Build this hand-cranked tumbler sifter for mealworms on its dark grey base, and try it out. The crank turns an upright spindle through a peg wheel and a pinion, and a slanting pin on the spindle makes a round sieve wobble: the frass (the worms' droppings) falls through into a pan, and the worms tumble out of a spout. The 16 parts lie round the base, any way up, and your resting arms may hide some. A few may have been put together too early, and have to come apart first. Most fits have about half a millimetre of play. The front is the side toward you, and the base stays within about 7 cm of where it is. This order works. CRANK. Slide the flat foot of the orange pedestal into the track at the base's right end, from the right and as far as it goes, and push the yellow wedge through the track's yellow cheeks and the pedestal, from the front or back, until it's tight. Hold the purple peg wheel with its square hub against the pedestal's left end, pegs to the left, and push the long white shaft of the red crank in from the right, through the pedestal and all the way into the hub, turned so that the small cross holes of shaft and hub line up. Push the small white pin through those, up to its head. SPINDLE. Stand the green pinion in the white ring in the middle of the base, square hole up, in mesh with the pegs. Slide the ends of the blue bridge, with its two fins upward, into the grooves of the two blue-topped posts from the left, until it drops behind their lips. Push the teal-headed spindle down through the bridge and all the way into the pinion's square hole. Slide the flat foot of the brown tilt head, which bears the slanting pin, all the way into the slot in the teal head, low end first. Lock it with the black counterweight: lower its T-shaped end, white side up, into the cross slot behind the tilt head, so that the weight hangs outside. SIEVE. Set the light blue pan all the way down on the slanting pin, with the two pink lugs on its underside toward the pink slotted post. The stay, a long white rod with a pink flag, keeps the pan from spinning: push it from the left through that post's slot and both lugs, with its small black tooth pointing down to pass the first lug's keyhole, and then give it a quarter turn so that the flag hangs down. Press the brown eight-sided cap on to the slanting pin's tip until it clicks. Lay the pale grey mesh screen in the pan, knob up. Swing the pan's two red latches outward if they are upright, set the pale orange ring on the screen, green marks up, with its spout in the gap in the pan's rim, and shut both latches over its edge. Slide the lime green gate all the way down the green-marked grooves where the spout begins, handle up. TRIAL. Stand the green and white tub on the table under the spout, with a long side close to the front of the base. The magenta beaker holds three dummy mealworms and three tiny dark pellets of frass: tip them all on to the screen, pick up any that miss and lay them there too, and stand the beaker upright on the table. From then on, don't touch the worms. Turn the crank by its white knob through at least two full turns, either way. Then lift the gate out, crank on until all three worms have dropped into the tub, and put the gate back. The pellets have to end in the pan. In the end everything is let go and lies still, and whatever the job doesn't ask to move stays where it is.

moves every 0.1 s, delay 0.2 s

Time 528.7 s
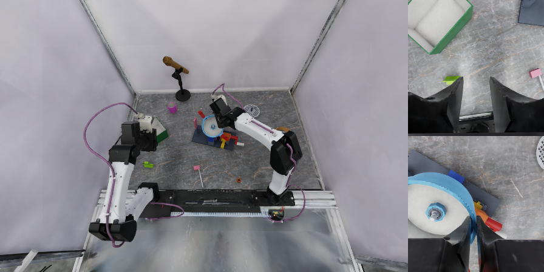C560 R521705391495576565597488522008 L432689351514571569598500481036

L530529497491522506500
L531529497491523507500
L532528496492524507500
L532528495492525508500
